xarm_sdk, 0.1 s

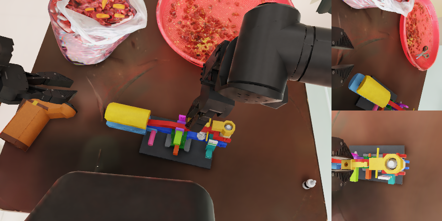R 367 -86 190, 2 27 -96, -100 8 0, 20. L 438 249 178, 37 -65 -67, -87 -50 0, 30. Camera 73 -45 819, 45 4 -89, 9 -100 0
right.set_servo_cartesian([367.0, -85.5, 190.0, 179.9, 15.5, -94.8])
right.set_gripper_position(157)
left.set_servo_cartesian([438.3, 249.1, 178.4, 179.8, -48.2, -59.9])
left.set_gripper_position(240)

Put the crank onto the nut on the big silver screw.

right.set_servo_cartesian([367.6, -88.4, 190.3, 180.1, 15.3, -94.8])
right.set_gripper_position(62)
left.set_servo_cartesian([438.3, 248.9, 178.5, 179.8, -48.2, -60.0])
left.set_gripper_position(243)
